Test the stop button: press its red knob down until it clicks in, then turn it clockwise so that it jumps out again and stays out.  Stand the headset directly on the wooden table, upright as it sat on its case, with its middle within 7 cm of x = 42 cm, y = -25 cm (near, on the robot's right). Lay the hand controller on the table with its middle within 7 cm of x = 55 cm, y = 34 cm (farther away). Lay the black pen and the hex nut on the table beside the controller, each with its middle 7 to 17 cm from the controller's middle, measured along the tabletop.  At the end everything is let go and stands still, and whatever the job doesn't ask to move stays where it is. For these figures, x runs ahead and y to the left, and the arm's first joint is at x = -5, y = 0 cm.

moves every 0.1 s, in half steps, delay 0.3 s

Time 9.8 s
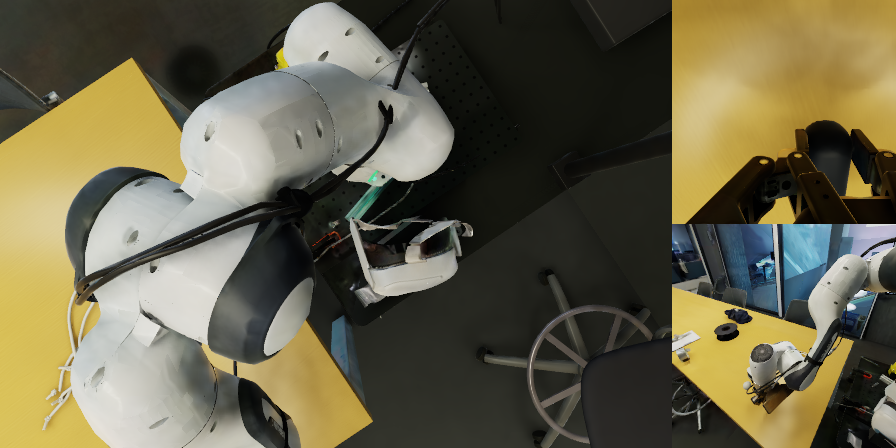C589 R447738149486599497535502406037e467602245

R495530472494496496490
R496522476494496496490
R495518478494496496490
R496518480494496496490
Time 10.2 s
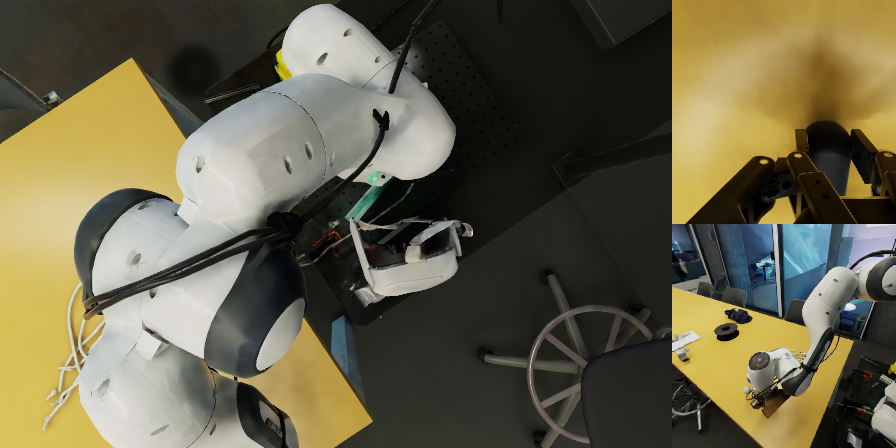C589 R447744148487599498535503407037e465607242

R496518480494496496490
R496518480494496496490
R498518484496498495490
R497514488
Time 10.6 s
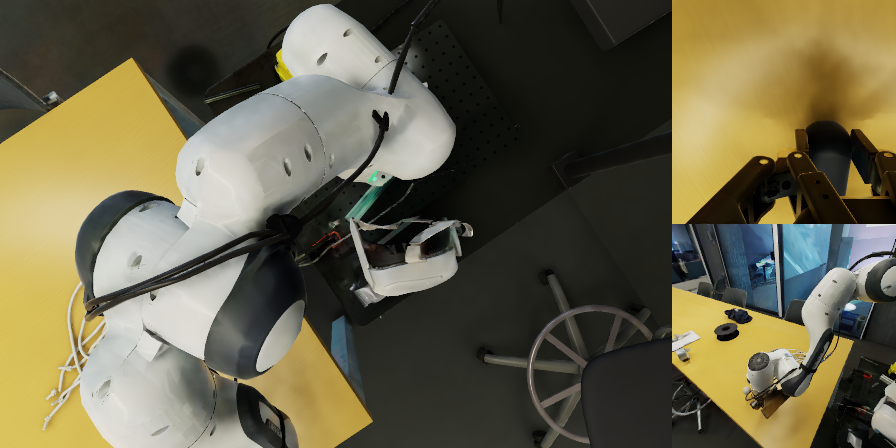C589 R446744147487599498536503407037e465608241

R500508494
hold
hold
R503498503
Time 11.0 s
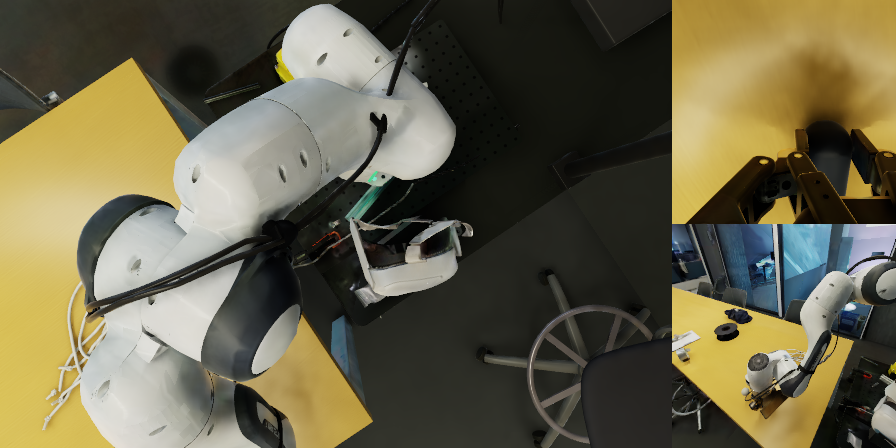C589 R446746145488599496537501407037e464610241

R503498503
R503498503
R503498503
R503498503
R503498503
R502498504
R502498504
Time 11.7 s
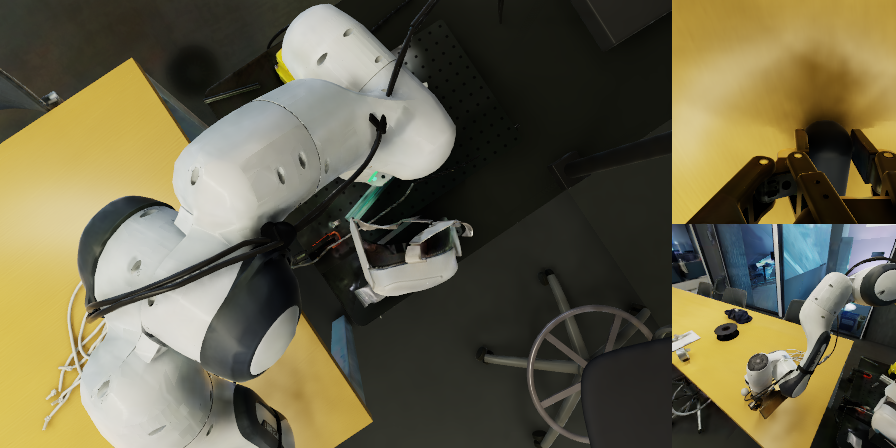C589 R446746144488599496537500407037e464611240

R502498504
R502498504
R502498504
R502498504
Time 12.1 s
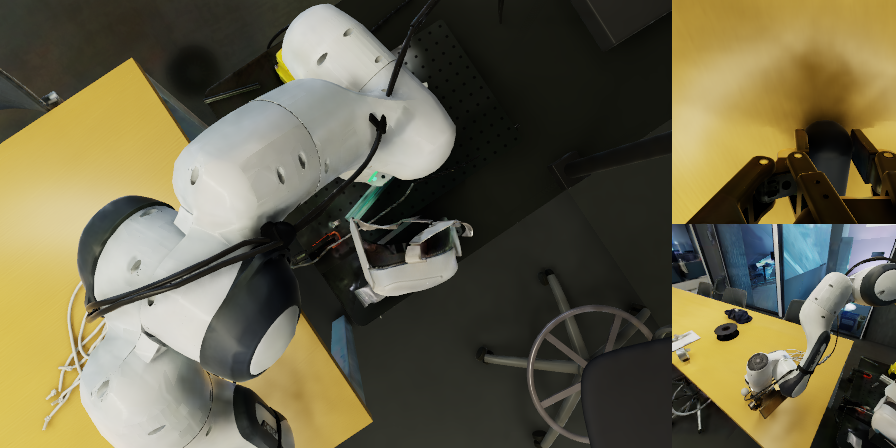C589 R446746144489599496536500407037e464611240

R503498503
R503498503
R502498504501500502521
R502498504501500502521
R502498504501500502521
R499498503501500502514
hold
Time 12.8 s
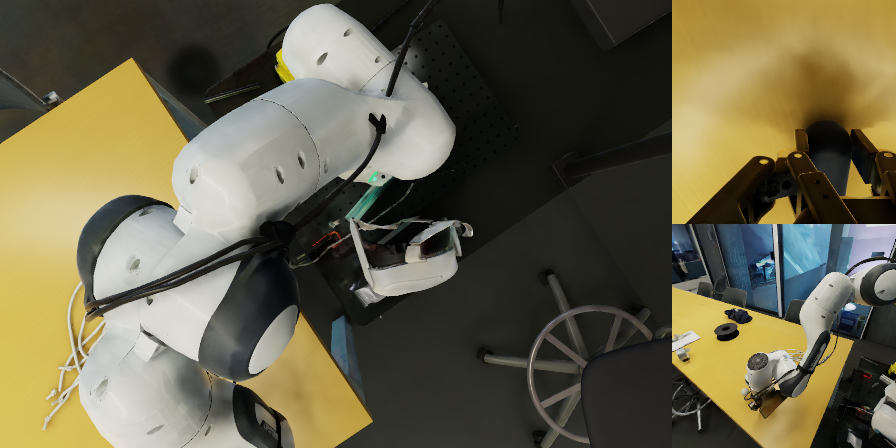C589 R446746144489599496536500407044e464611241

hold
hold
hold
hold
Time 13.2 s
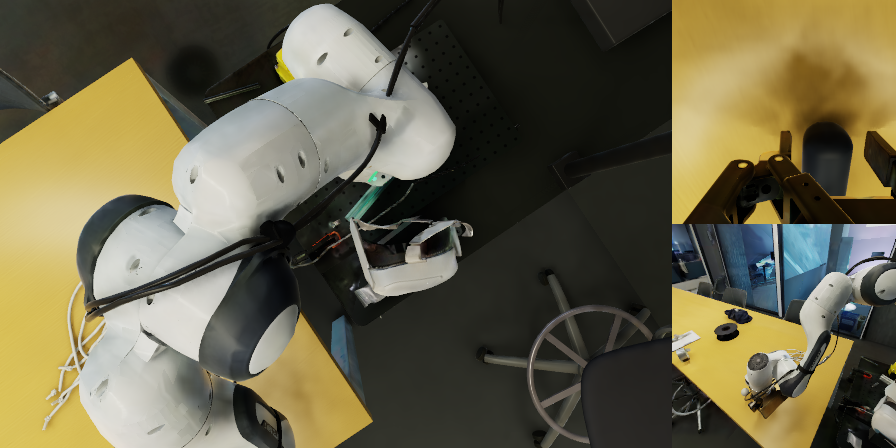C589 R446746145489599496537500407058e464610241

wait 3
R503484503
R509466505
R520428511
R533396517
R552368548505502491500
R565354579509502481500
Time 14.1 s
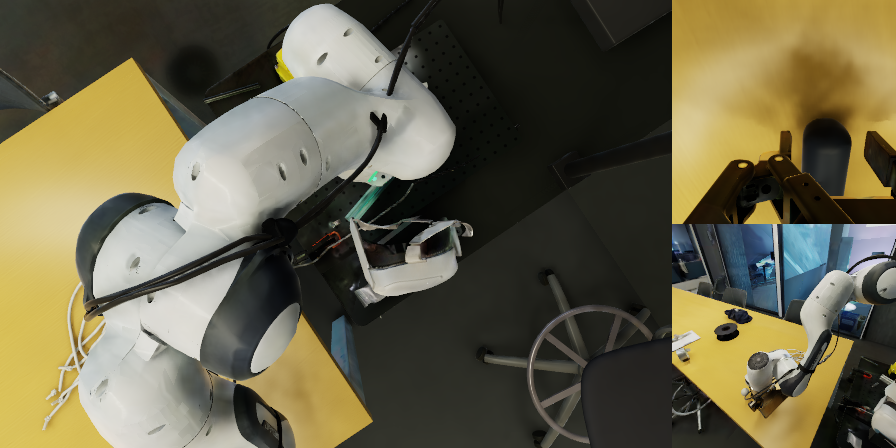C589 R446743144488599495537500407058e465607243

R572358615515502472500
R572368641516502465500
R572384658517502463500
R575394666515500463500
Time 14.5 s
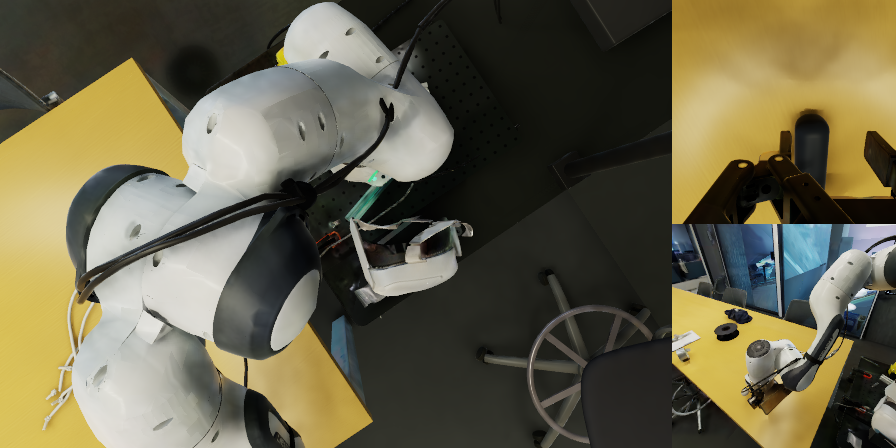C589 R455724150495600497535499406058e470595251

R575400666514500462500
R575402666514500462500
R574400662514500462500
R572398658514500462500
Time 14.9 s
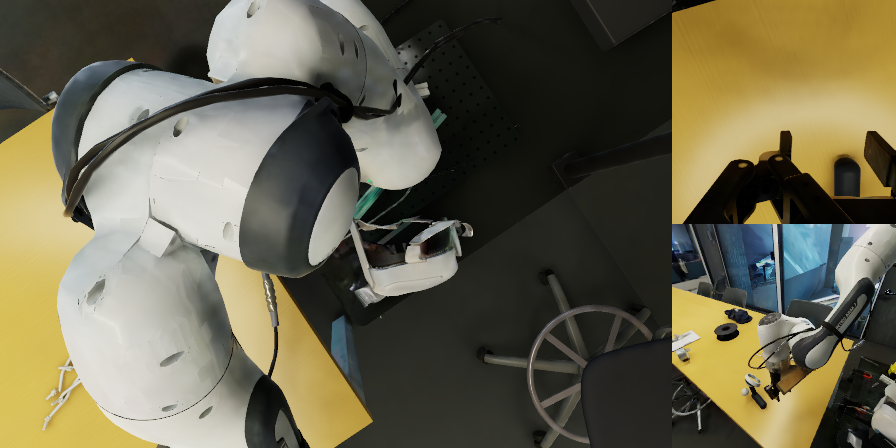C589 R466708172516599506532500405058e480580267

R572396652513500462500
R574394647511500463500
R572396643509500464500
R573396641506502463500
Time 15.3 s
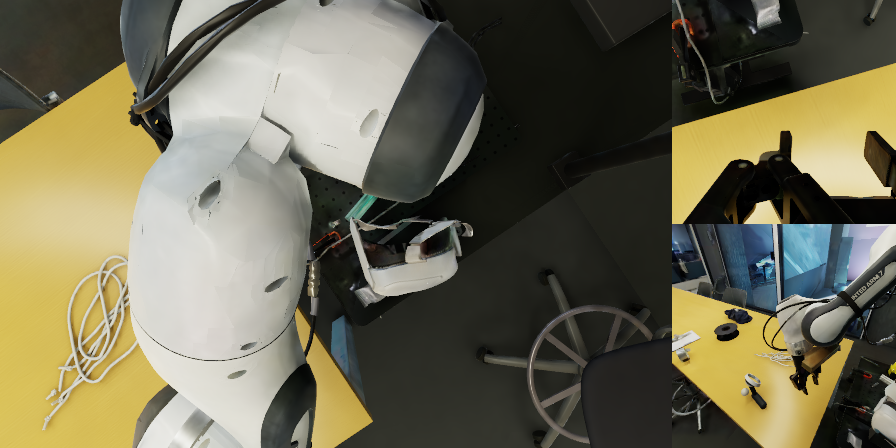C589 R478695197539591516530504405058e498572278

R578408626504502464500
R585420610504502464500
R592440587503502466500
R598454570504502468500
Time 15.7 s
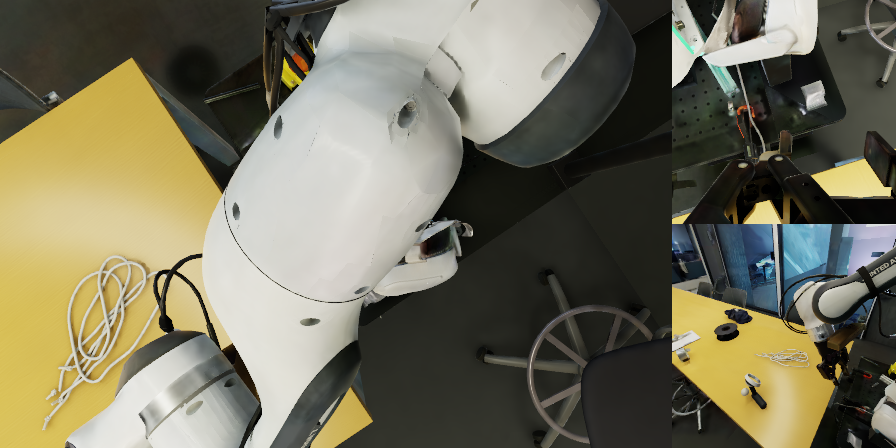C589 R489681221557579523529507405058e518570285

R596468549501500471500
R591478538502500473500
R574484521500500478500
R558488509498500484500
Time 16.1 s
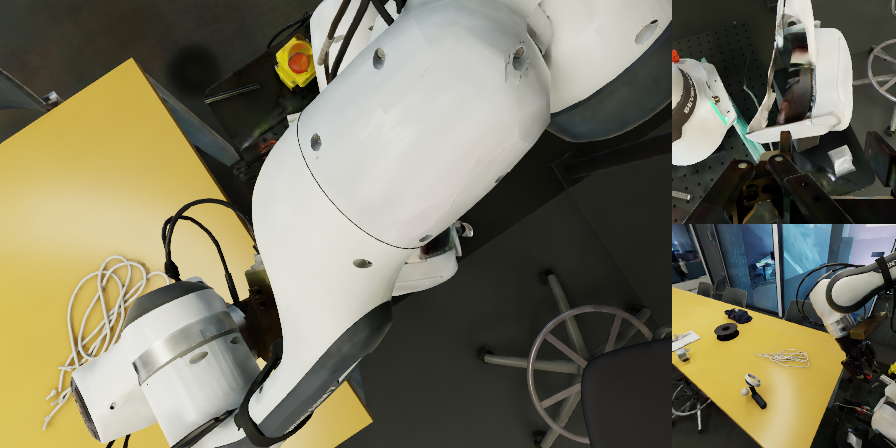C589 R502674235570567526528508404058e529572290

R534488499495500489500
R518486491494500492500
R508484488493498494500
R505484485493498494500
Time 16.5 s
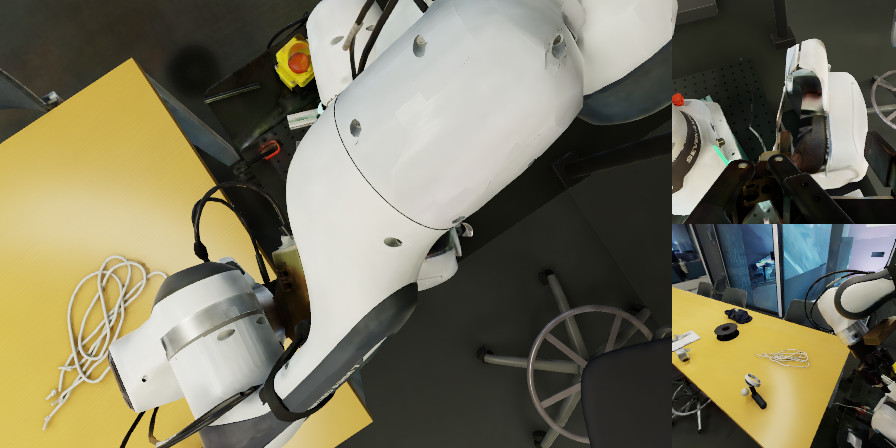C589 R512674240575560527528509404058e532573293

R505484485491498495500
R505484485493498494500
R503486486494498496500
R502488488
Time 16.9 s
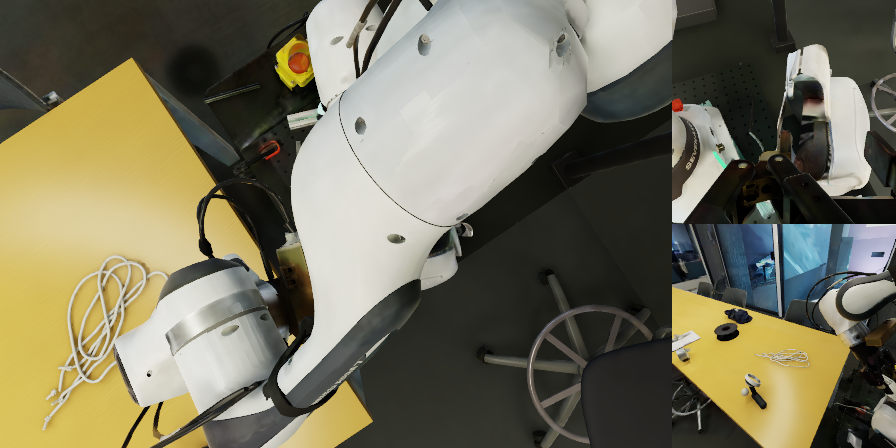C589 R513674240576560527528508404058e533573293

R499492492
R498496494
hold
hold
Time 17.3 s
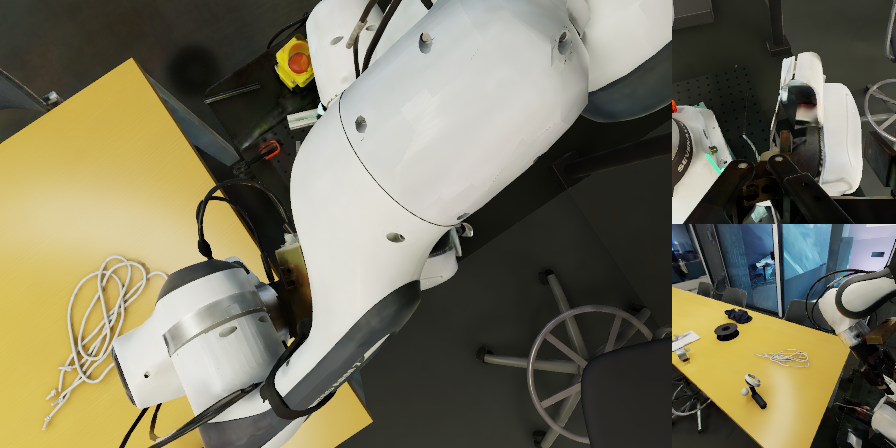C589 R513672238576559526528505404058e533573293

hold
hold
R512510502500500500475
R523518503497498499475
R547534509495496498478
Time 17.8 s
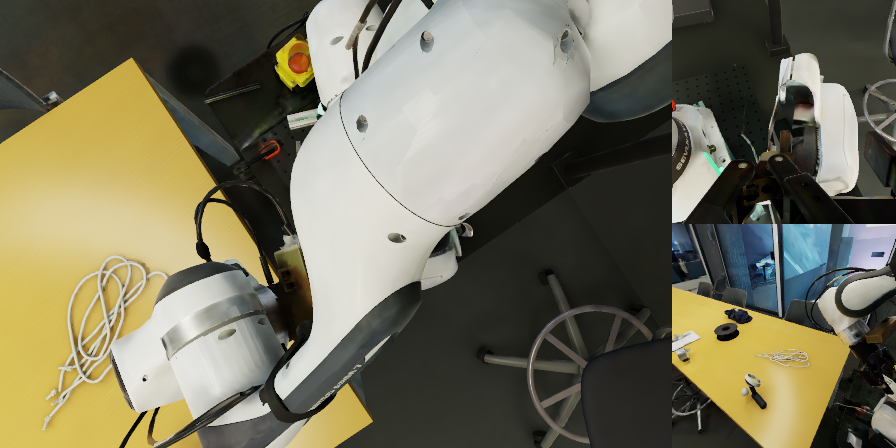C589 R513672238576559526528505404058e533573293

R564550513493496499488
R570564518494496500500
R567572522494498507500
R559570523495500509500
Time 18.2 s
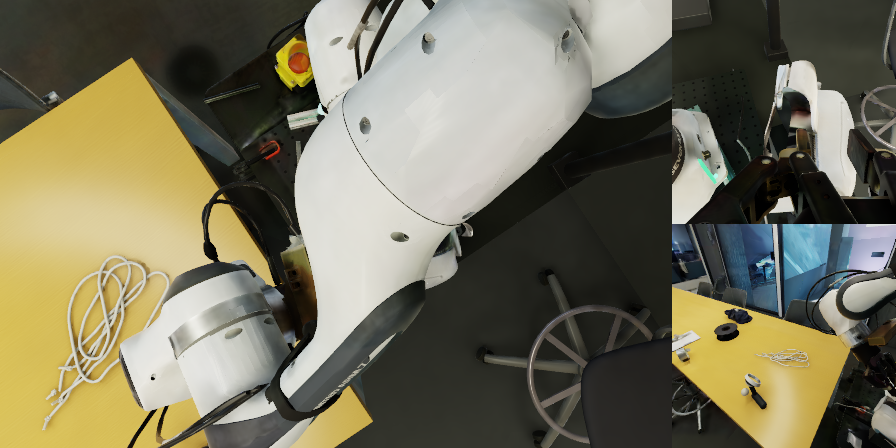C589 R518673238578556526530502405032e534573294

R550566522496500510500
R534556520496502510500
R524550516496502510500
R509538511496502510500
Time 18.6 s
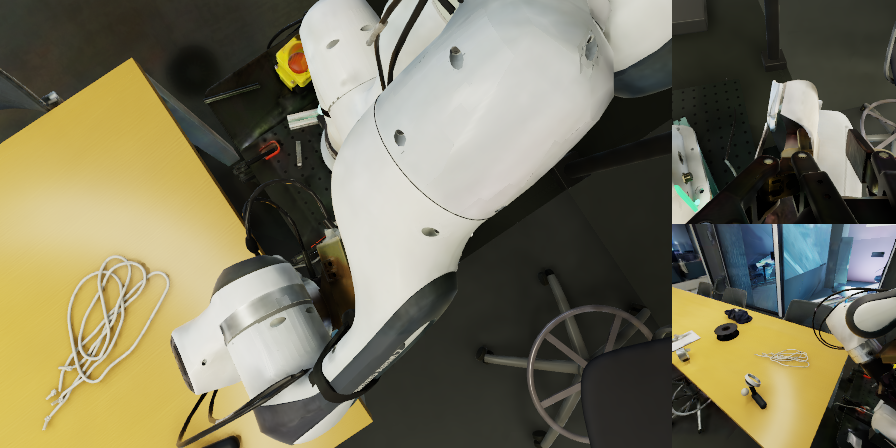C589 R529680240579555526532500405032e537574297

R500530506498502510500
R495526504498502510500
R494524502498502510500
R494524502498502510500
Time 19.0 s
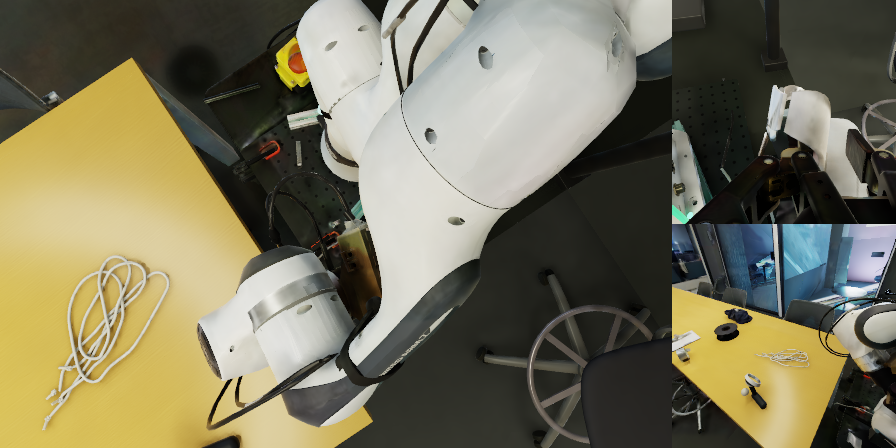C589 R533683242579556526532500405032e539575299

R494524502498502510500
R497518503499500507500
R499512503
R500506500
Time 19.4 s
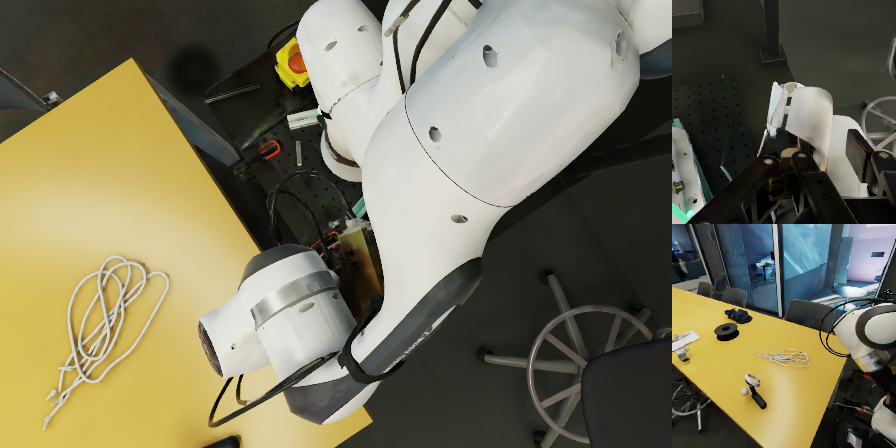C589 R532685242578557525531500405032e540575299

hold
hold
hold
hold
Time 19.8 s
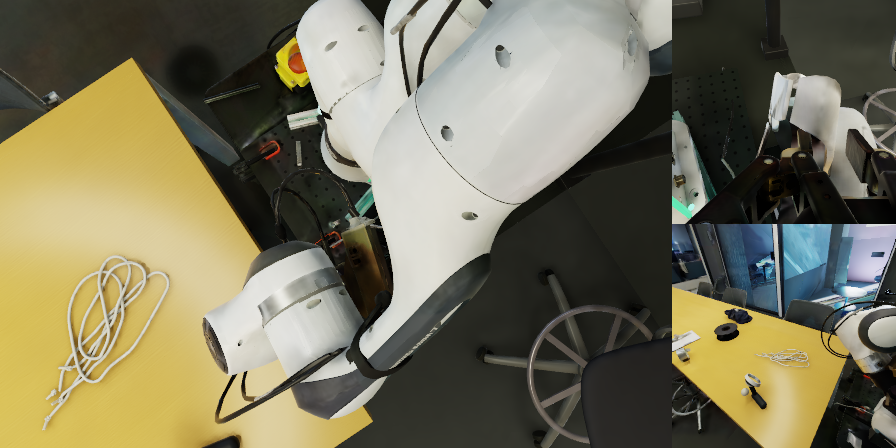C589 R532686243576560525531500405032e542576300

R500498500500500500467
R500498500500500500467
R500498500500500500471
R500498500500500500481
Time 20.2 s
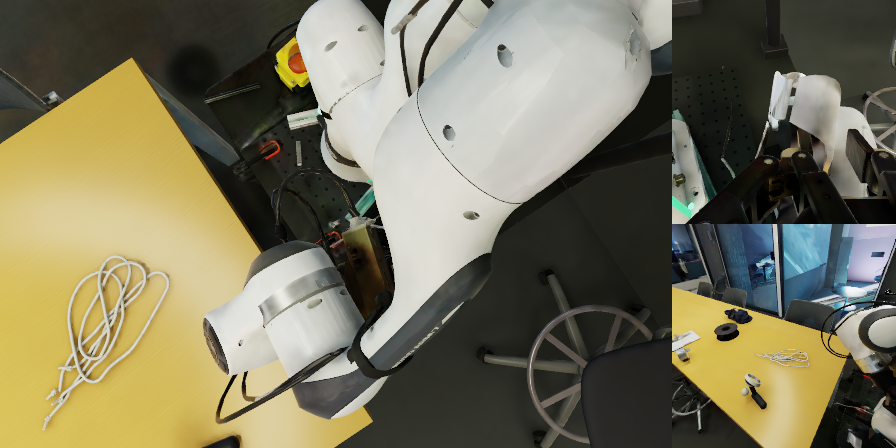C589 R532686243576560525531500405029e542576300

R500498500500500500491
R500498500500500500495
R500498500500500500495
R500498500500500500495
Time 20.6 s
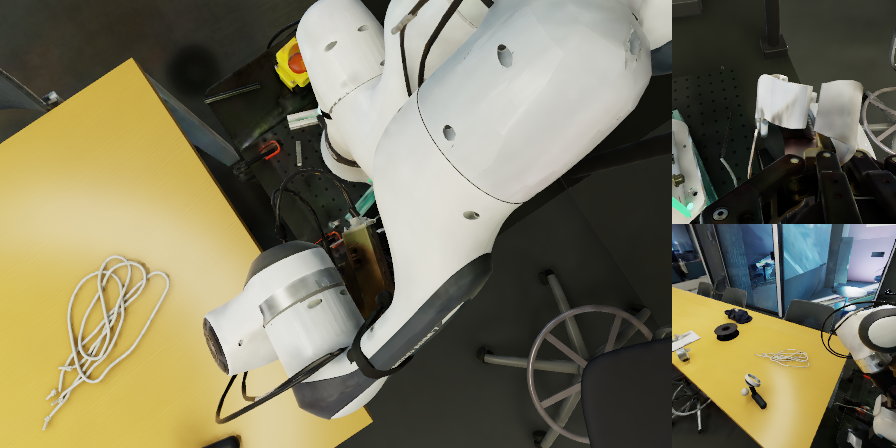C589 R532686242576560525531500405005e542576300

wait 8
R493488499
R483476496
R471458493
R461440490
R448432485
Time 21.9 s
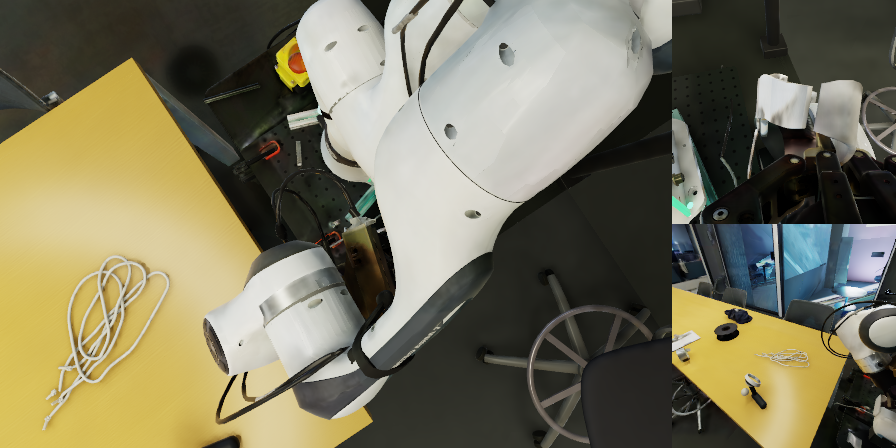C589 R532686242576560524531499405005e542576300

R438432480505496496495
R412442471507492495495
R393452462508488492495
R365458450507484491495
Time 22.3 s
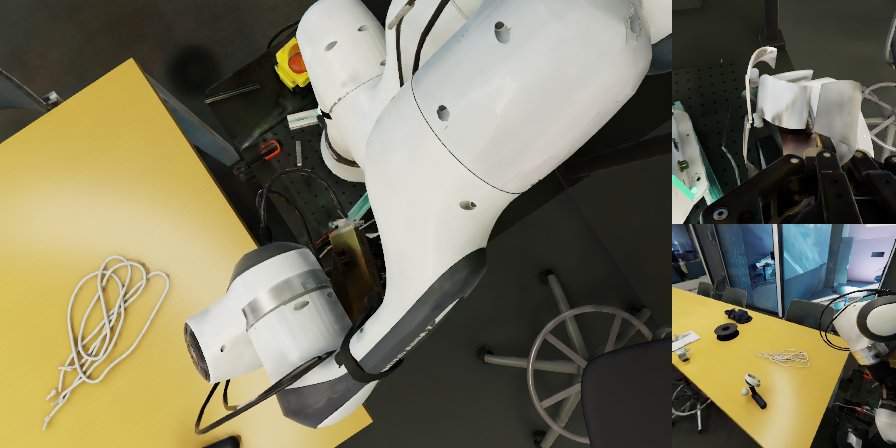C589 R526681240574562524532498405005e540575299

R345462439505482487495
R325470434505478485495
R316478431504476483495
R308490445502476484495
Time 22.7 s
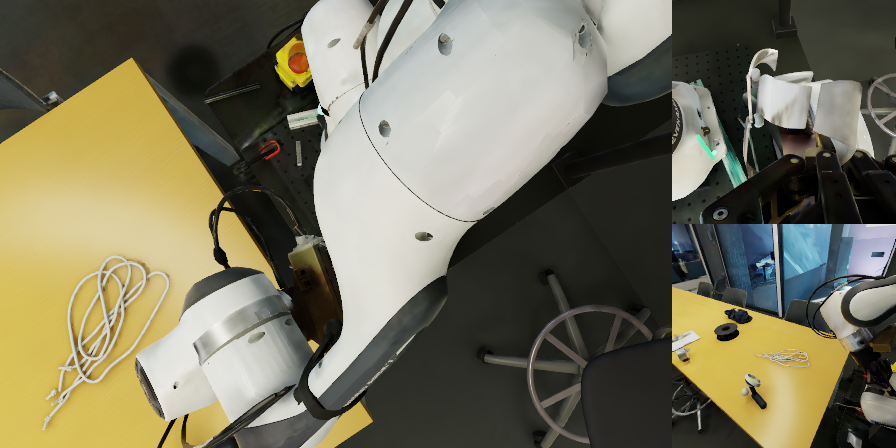C589 R509676236570564530538502407005e528572293

R306498459503476486495
R306506485503476486495
R308508506503474486495
R316512531504474488495
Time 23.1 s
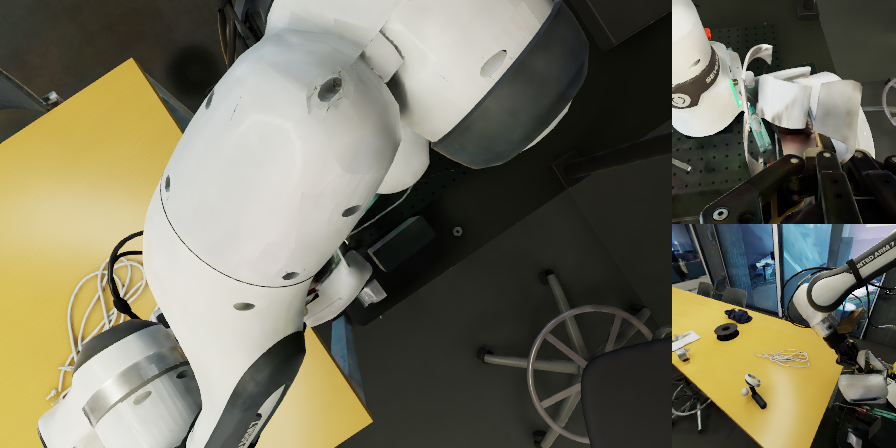C589 R483674229567564538548502412005e502571283

R323516547504476488495
R330522564504476488495
R335526573502476490495
R338528578502476490495
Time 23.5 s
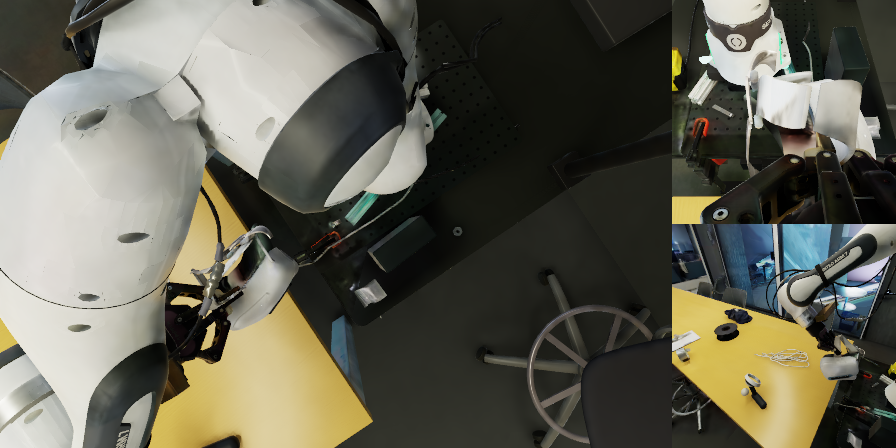C589 R456678233563563547558502419005e480576279

R339530582502476490495
R340530584502478490495
R340532584502478490495
R341534585502478490495
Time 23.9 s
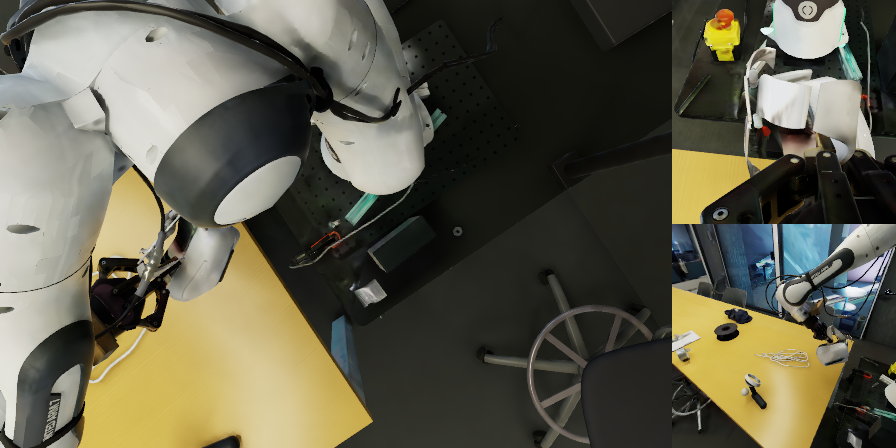C589 R432684245557562554568502426005e467583278

R341534585502478490495
R346536583503480492495
R349538580503482492495
R362538574503484492495
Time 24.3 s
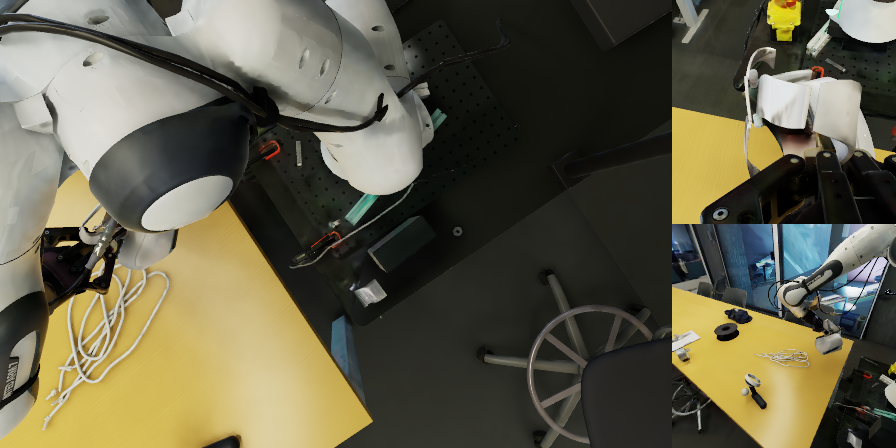C589 R408690258550562560576502434005e456590278

R372540568503486492495
R390540559503486492495
R404542551503486492495
R426540541503486492495
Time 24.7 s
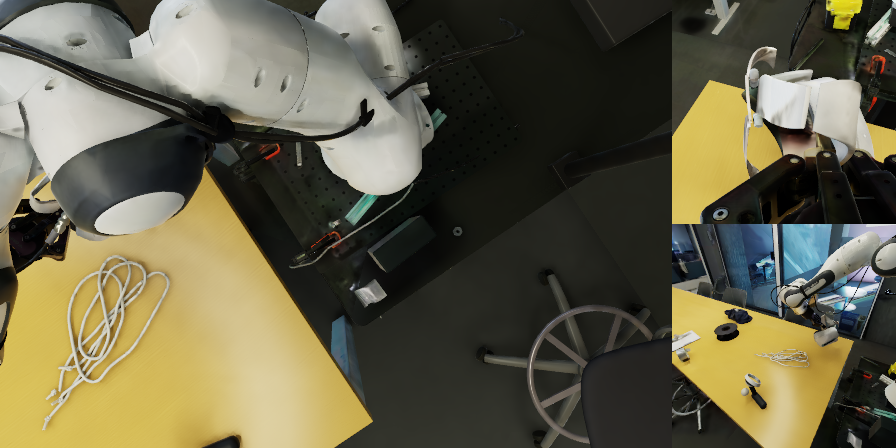C589 R388696269545561565581502441005e447599277

R442540533503488492495
R461548525502492495495
R472558520502494495495
R482566520501494497495
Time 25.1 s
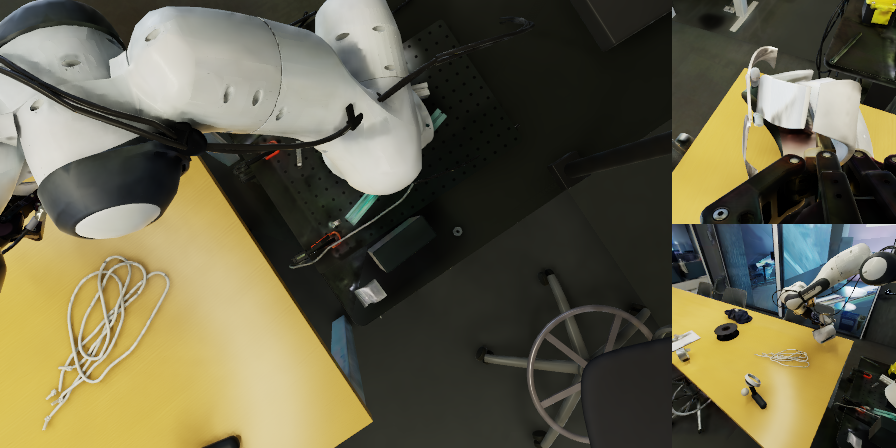C589 R377702275543560568584501446005e441607277

R488568522501494497495
R495558530
R503546538
R509536544
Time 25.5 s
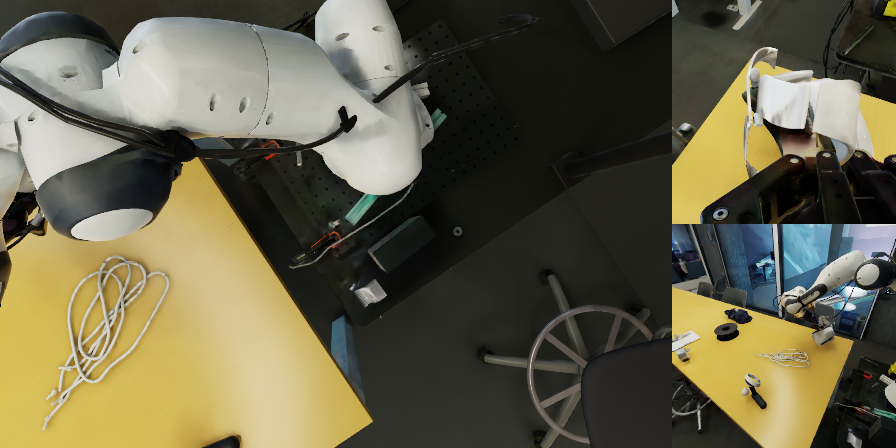C589 R375710276542560568585500447005e439612277

R515530546
R517526547
R517524547
R518520544
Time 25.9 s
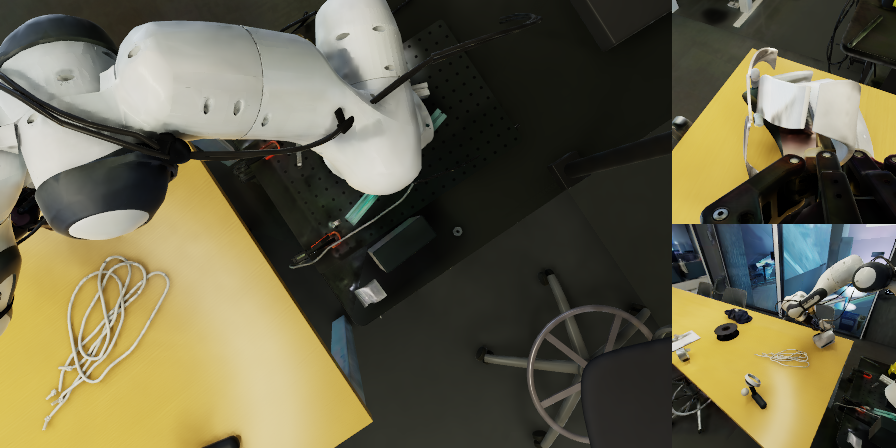C589 R376716279543560568585499447005e438614277

R520522537
R516518528
R513516521
R511512515
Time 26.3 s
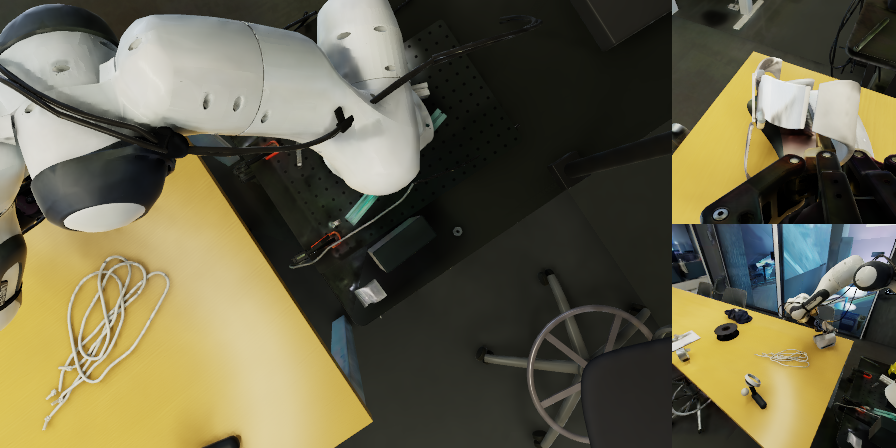C589 R377719284543559568585499448005e438613279

R508510514
R507510512
R505510513
R505508511
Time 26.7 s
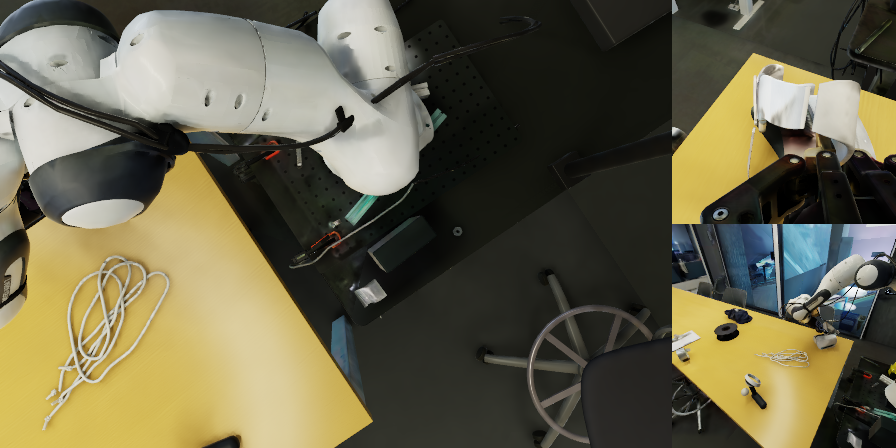C589 R378719285543559569585499448005e438612280

R504506509
R502504504
hold
hold
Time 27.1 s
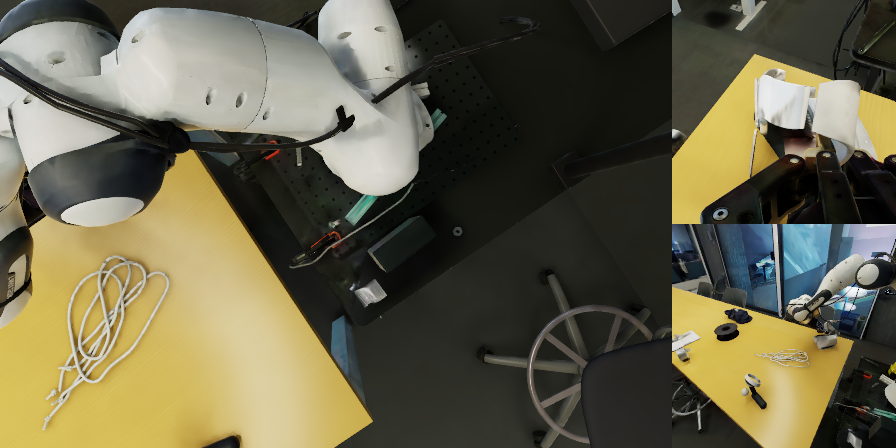C589 R379720287542559569586500449005e438611280

hold
hold
R499500498500500500525
R499500498500500500525
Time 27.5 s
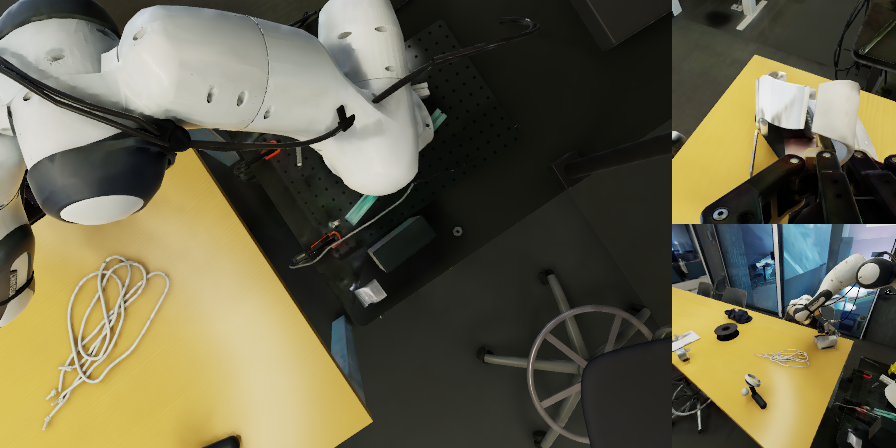C589 R379721287541559569586500449005e438611281

R499500498500500500523
R499502498500500500514
hold
hold
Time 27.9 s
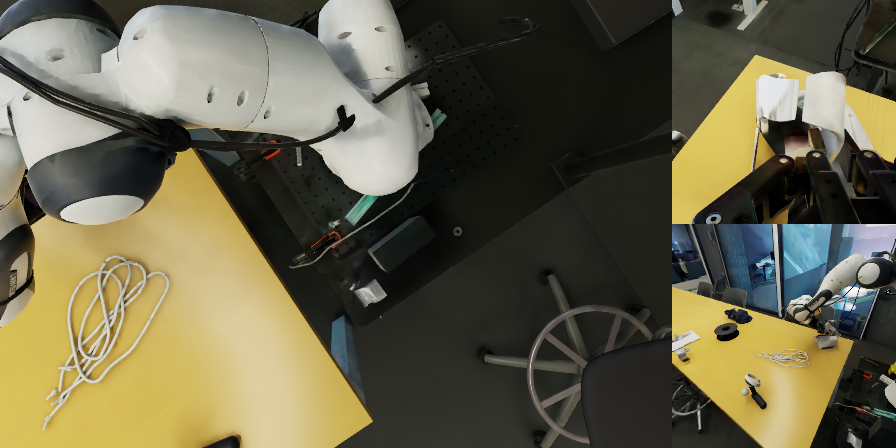C589 R379720287541559569586500449025e438611281

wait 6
R493492488
R486482476
R472464453
R463446437
R480438430501508497500
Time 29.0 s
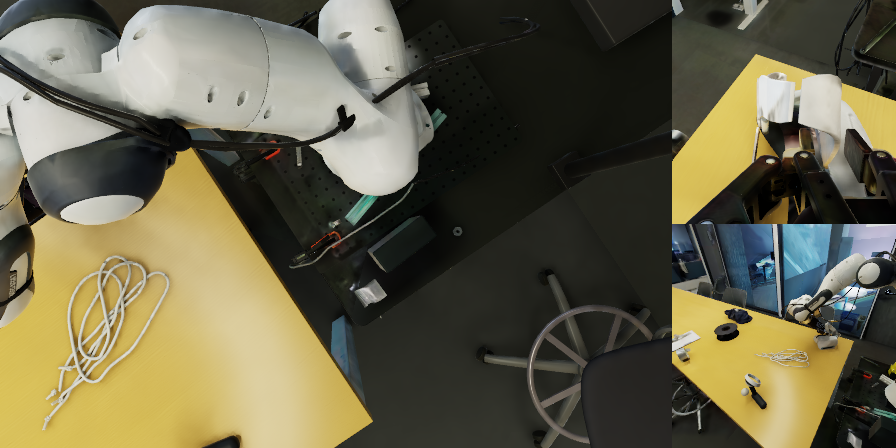C589 R378720286541560569586500449030e439611280

R499440429501512497500
R550444434497526499500
R592446440496536502500
R636442457496548506500
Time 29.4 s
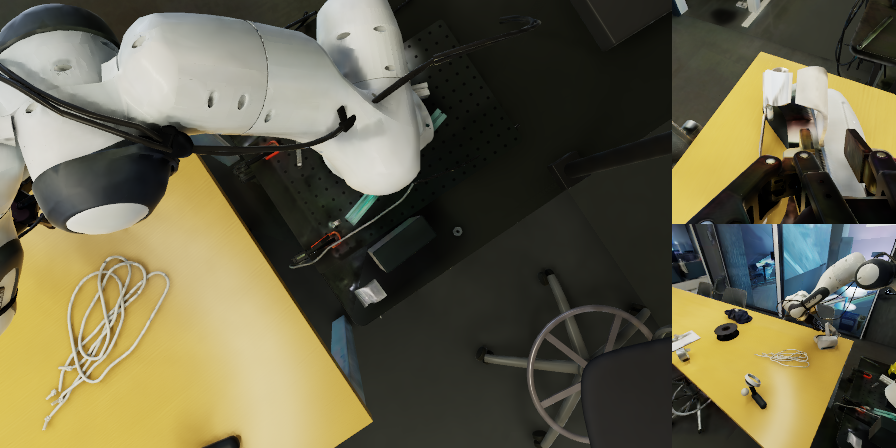C589 R375712278540560569585503448030e439611278

R667432474497554508500
R683430513496560510500
R685438549495562513500
R673454593494562516500
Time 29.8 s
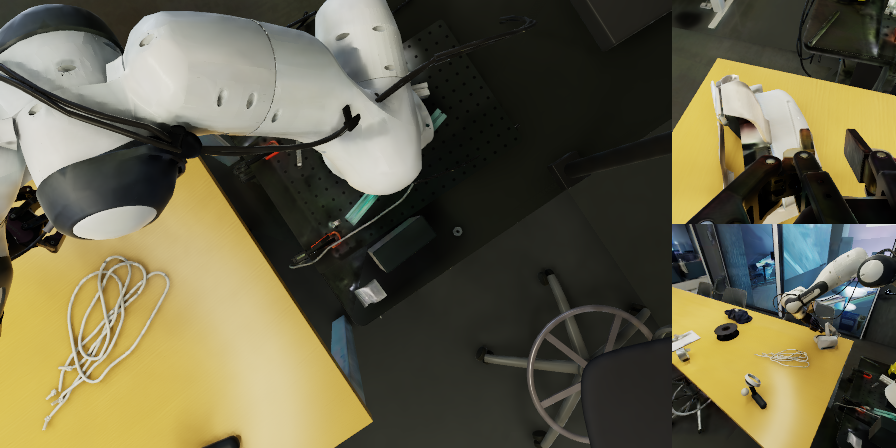C589 R388707269552563558573504431030e444604279

R664466625492560518500
R652478643492560518500
R645482646493560520500
R640484639491558521500
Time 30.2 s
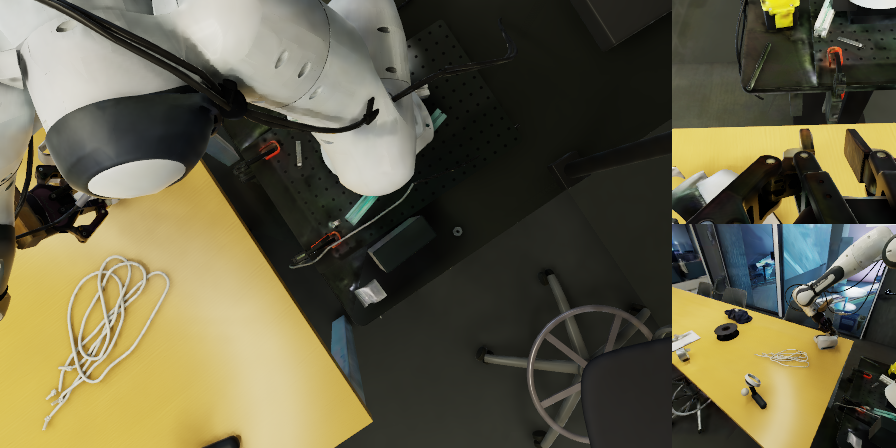C589 R411700279563566540549506413030e458587288

R634486631491558521500
R634494620489558522500
R634500614488556524500
R637514601488556524500
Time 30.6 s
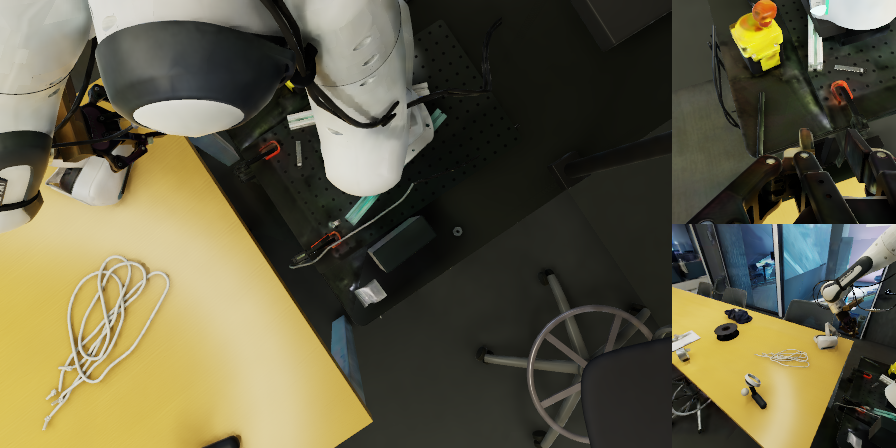C589 R430699304568570520520509402030e476576297

R640524592488554524500
R629532572488550522500
R620536561489544522500
R598534548491534521500
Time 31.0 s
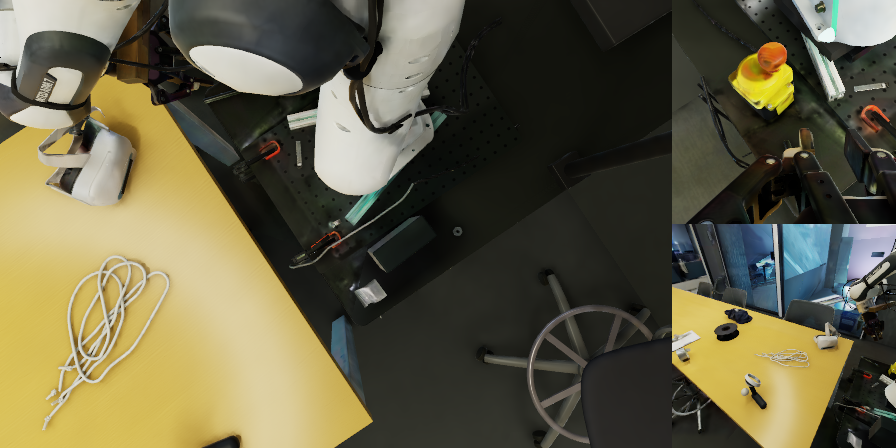C589 R451701324566575499489508401030e493570301

R580530541494528518500
R553520528495518515500
R534512520497512514500
R512502514496504512500
